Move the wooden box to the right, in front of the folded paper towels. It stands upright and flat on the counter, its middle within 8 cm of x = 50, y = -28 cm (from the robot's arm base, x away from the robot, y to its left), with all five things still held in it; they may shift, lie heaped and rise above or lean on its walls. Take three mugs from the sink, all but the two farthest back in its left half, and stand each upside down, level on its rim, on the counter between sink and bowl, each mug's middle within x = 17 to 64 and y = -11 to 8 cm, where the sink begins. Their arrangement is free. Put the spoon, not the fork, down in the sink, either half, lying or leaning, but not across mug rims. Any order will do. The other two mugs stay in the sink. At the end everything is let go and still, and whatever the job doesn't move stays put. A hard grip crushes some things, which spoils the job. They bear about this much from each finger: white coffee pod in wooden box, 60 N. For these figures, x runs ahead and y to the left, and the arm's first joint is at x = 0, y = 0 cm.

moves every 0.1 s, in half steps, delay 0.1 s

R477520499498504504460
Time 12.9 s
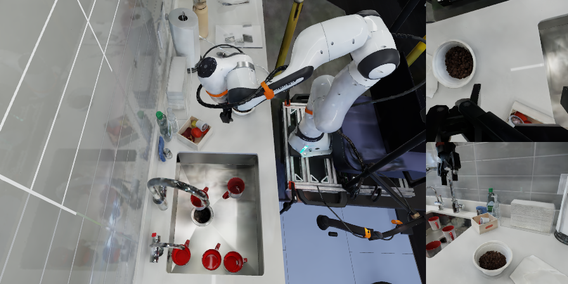C563 R520742407532593517477526406088e614648404

R454540496496508509460
R436558498495512511460
R444554499496512509460
R442558498494514508468
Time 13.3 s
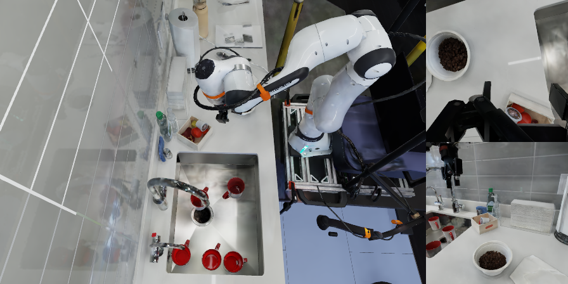C563 R514747407528595516474524406062e610648405

R436558498494514510478
R428560496493516512486
R440548495494514510495
R436550493494516510500
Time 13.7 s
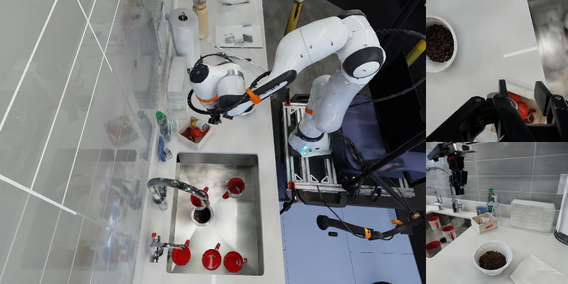C563 R505756407524596513468520407035e602649406

R429550493493516512500
R423556492492516514500
R436546493492514510500
R435550495492516510500
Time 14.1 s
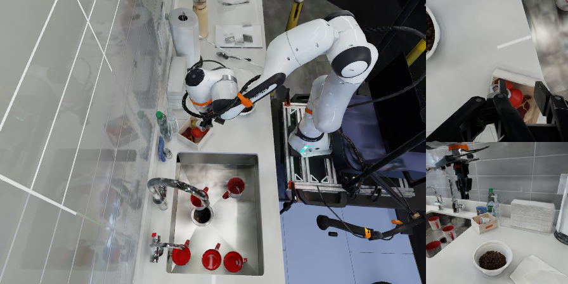C563 R496764406518598510462516409035e595650407

R429552495492516510500
R421558493491516511500
R433550494492514510500
R433552494492516510500
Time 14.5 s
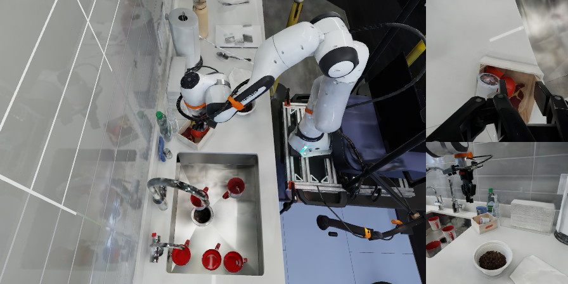C563 R487772406512599507457512411035e586653408

R429554495493516512500
R425556493493516512500
R435548495494514510500
R443548496494512508500
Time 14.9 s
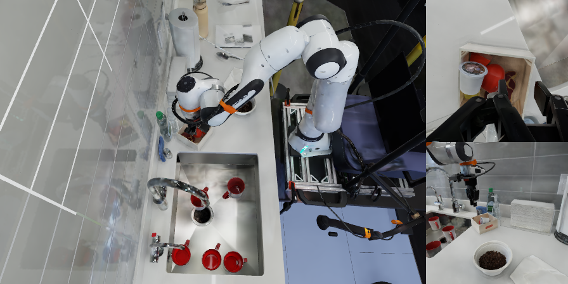C563 R478780405507600504451506413035e578656410

R451542497495512507500
R458538498496510505500
R463532500496508505500
R468526500497508503500
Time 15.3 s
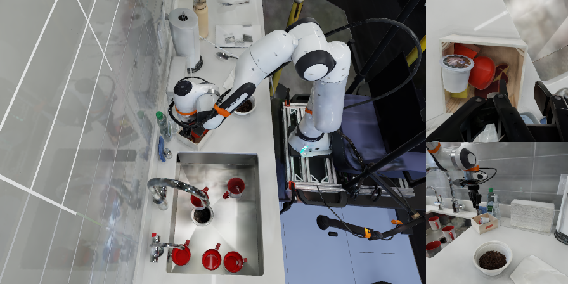C563 R472787405503600502448503415035e572659411

R474522500497508503500
R476518501498506504500
R478516500498506504500
R478516500498506504500
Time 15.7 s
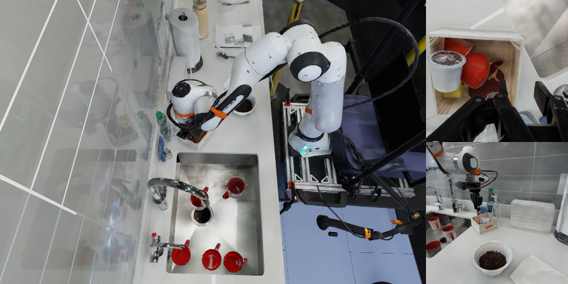C563 R469790404502600501446501416035e569661411

R480516501498506504500
R482512501
R486506503
R490502503
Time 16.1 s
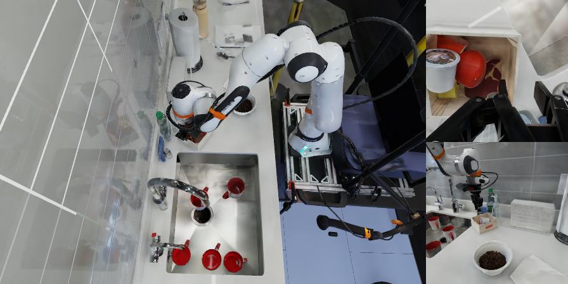C563 R467792404500600500445500416035e567662411

R490500503
R493500501
R493500501
R495500502
R496502500
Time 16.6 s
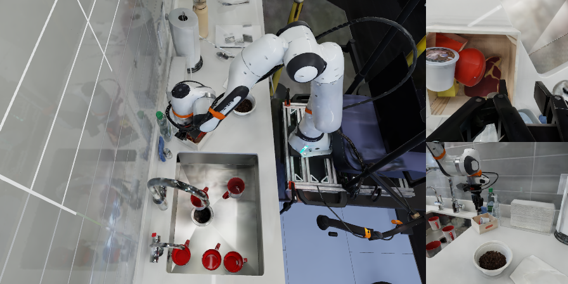C563 R466792405500600500444500417035e566662411

hold
hold
hold
hold
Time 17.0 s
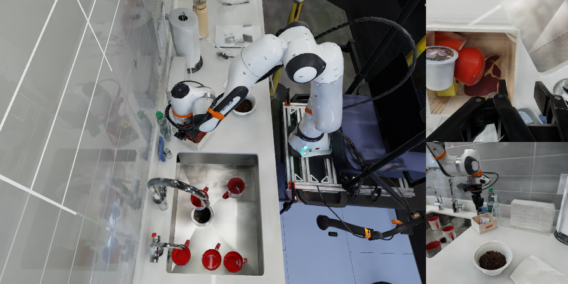C563 R466792405500600500444500417035e566663411

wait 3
R497528501
R492558503
R490580504
R492590503
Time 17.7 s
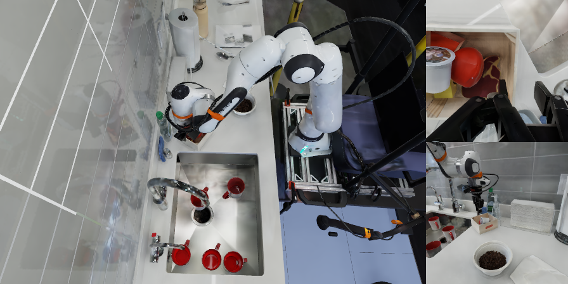C563 R465796405500600499443499418035e564664411

R494586504
R494564504
R494542504
R494520504
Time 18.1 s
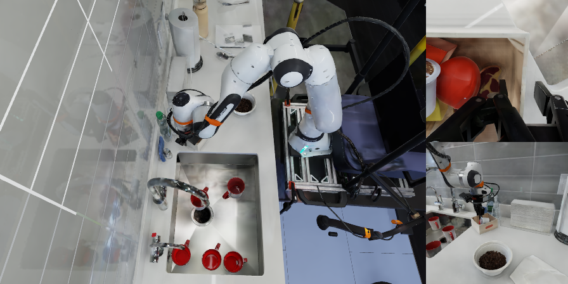C563 R465808405500600498443499418035e558669412

R494506504
R496500505
R498500506
R498500506504498500465
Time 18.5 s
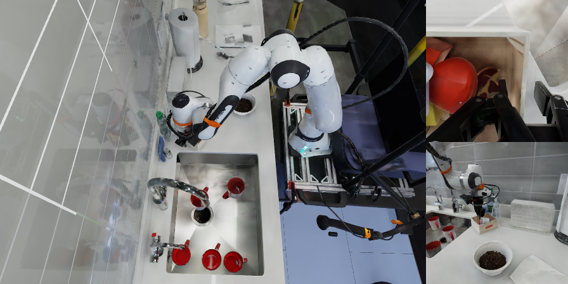C563 R465810404500600498443498418035e556671412

R500502506504498500465
R500502504504498500468
R501502503503498499477
R501500503501498498486
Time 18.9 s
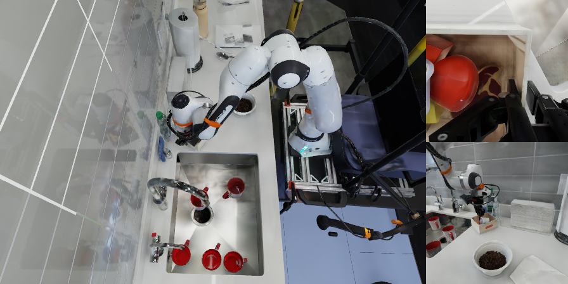C563 R465810405500600499444499417010e556671412

R500500500500500500495
R500500500500500500495
R500500500500500500495
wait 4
R511480505500498500495
R520458510500496500495
R544450524500488500495
R568442539501480498495
R575444537499480497495
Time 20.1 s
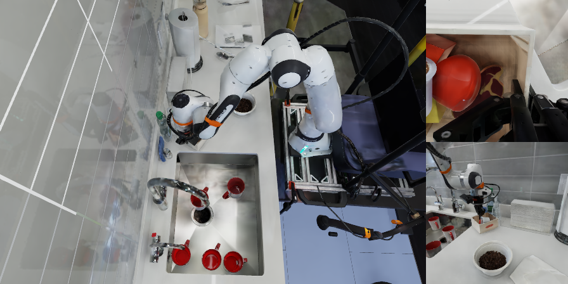C563 R465809407500600500445500416006e557670413

R582452549499480497495
R582458557498480499495
R580466563498480499495
R577470570497482501495
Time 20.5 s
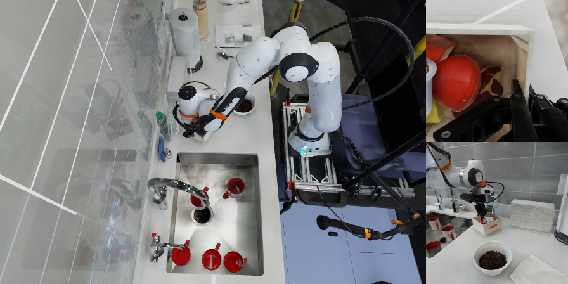C563 R473805415501600501452501412006e563665415

R572474573497482503495
R568476571497482503495
R560476574496480505495
R553478576496476505495
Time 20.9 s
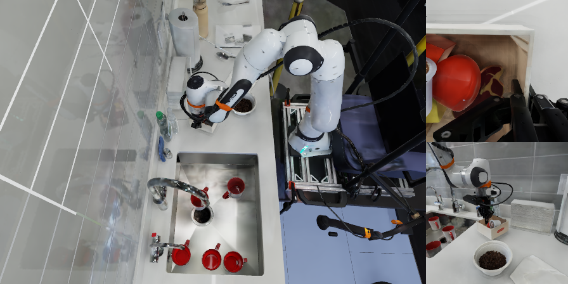C563 R482805428503600501458502409006e568662419

R548478578496476505495
R538480581496472505495
R531482582496466505495
R526482584496464505495
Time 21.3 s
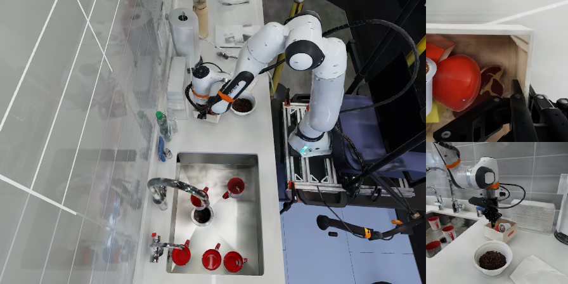C563 R488805441503600501470502405006e571661423

R519484586495462507495
R513486585495462507495
R505488578495466507495
R498490558496474505495
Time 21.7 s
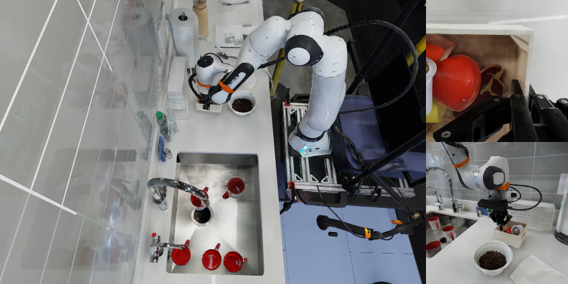C563 R492805455503600501487502401006e573661427

R498502542496474505495
R500508532496474505495
R502512527496474505495
R500512526496478505495
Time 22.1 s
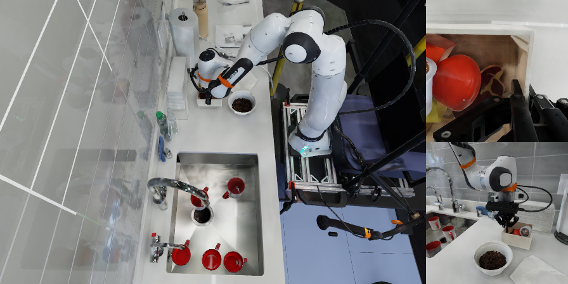C563 R493806463503600501499501400006e573662430

R499508523498480506495
R495502517498484506495
R493502512498488506495
R493504508500490506495
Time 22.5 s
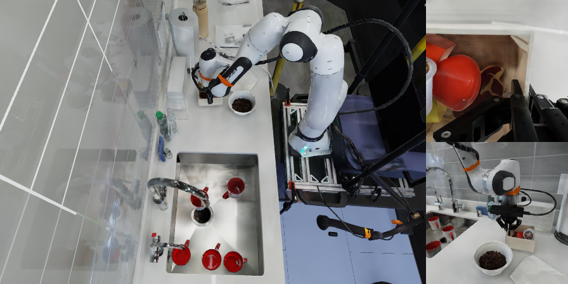C563 R494809466503600500506500400006e571664433

R493506506500492506495
R493508506500494506495
R496506505498494504495
R498502506498494504495
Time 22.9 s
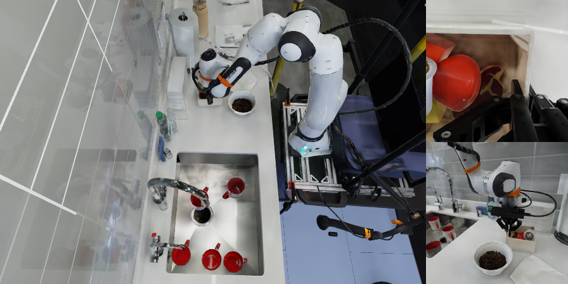C563 R494810466502600500508500400006e571664433

R498502506498494504495
R498502506498494504495
R498502506498494504495
R498502506498494504495
R498502504
hold
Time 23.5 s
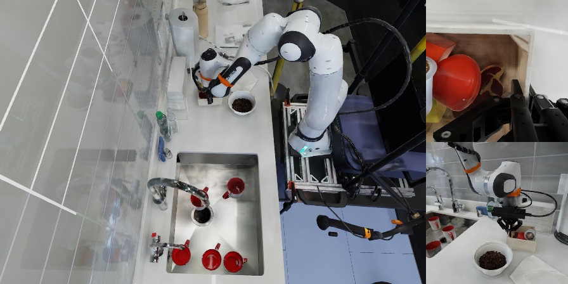C563 R494810467501600500510500400006e571664434

hold
R497502497
R498502495
R498502495
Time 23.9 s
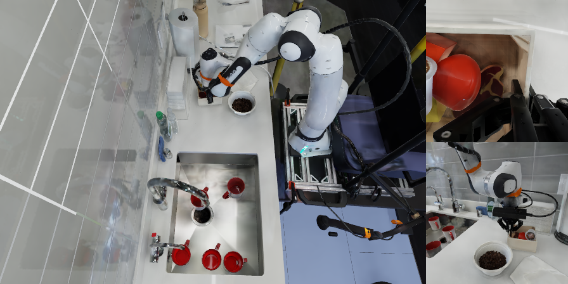C563 R494810467501600500511500401006e571664434

R500502494
R500502494
R500502494
R500502494
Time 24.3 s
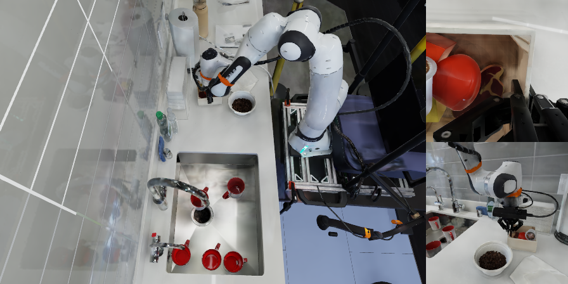C563 R493810467500600500511500401006e571665434

R500502494500500500521
R500502494500500500521
R502502494500500500520
R503498499501502498511
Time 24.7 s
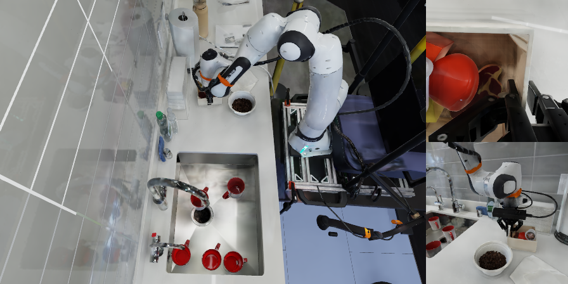C563 R493811466500600499511499401019e571665434

R503492503
R502490505
R502490505
R502490505
R502490505
R503490503
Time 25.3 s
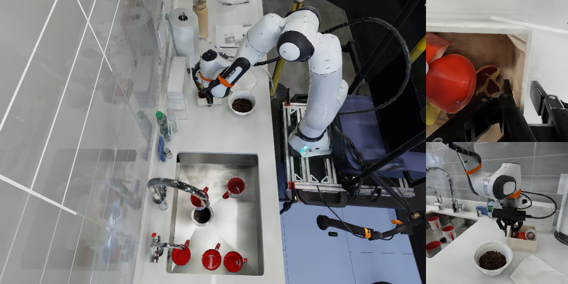C563 R493811466500600499511499401026e570665434

R504494502
R504496500
R504452500
R504404500
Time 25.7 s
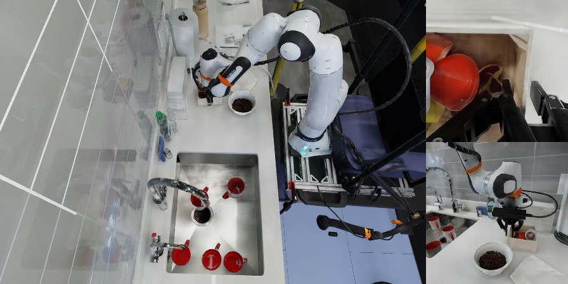C563 R493810467500600500510500400026e572664434

R526380526497502501500
R548372548495506502500
R566398561490504503500
R576430568490504503500
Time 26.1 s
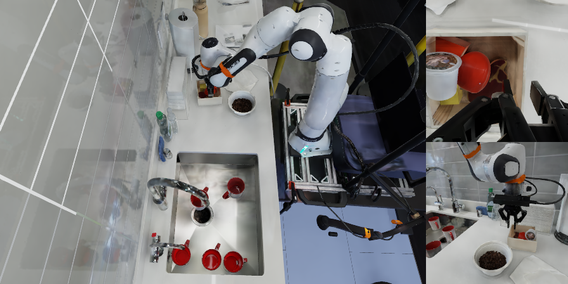C563 R496794471501600499506499400026e579658429

R576456563490502503500
R557480545493500501500
R549486544493500501500
R547486549490500503500
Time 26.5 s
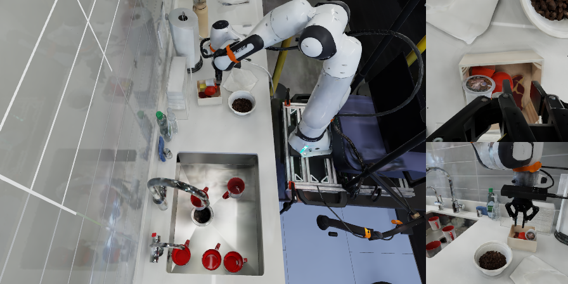C563 R506785482501600495502495400026e587655428

R550482562490502503500
R539484557492500503500
R534488566492500503500
R530492570492500503500
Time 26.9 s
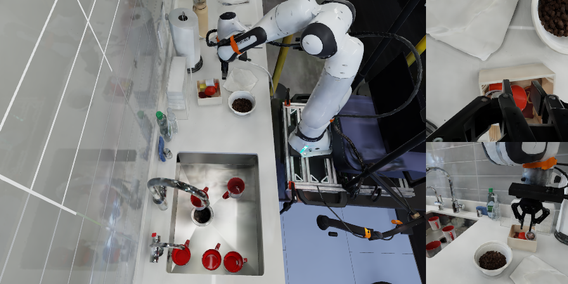C563 R514783490500600492498492400026e590654429

R529496581492500503500
R521502571492498503500
R516512578492498503500
R512520583492500503500
